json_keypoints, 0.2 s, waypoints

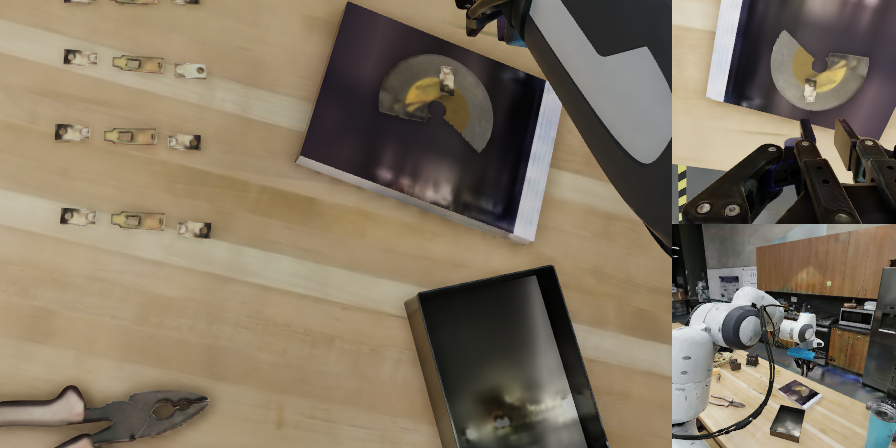R 626 -98 114, 2 0 -100, 8 100 0, 22. Camera 297 206 695, 27 -27 -92, -7 -96 26
{"arm": {"points": [624.6, -97.4, 233.8, 624.7, -118.9, 113.8, 628.2, -77.0, 113.7]}}

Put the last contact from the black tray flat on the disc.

{"arm": {"points": [629.9, -96.9, 251.5, 627.8, -117.9, 131.4, 631.5, -75.5, 131.5]}}
